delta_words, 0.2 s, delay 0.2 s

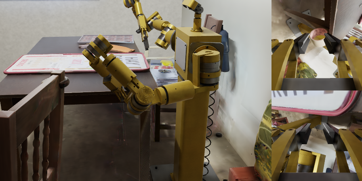R 80 477 2200, 20 85 -48, -8 51 86, 32. L -26 551 1431, 42 68 60, 8 -69 72, 38. Camera 542, 0 34 94, 100 0 0

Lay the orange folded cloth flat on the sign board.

R open 2 L right 26 down 48 near 1 tipnear 8 ccw 2 tipright 14 open 1
